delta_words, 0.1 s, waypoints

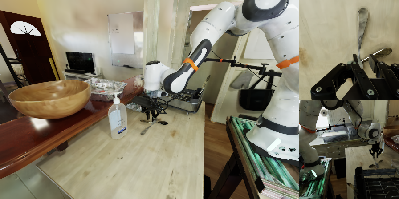R 23 402 562, 4 100 6, -85 0 53, 27. Camera 464, 2 43 90, 100 -4 0

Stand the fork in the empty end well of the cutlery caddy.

R left 6 down 3 away 1 tipaway 0 close 1
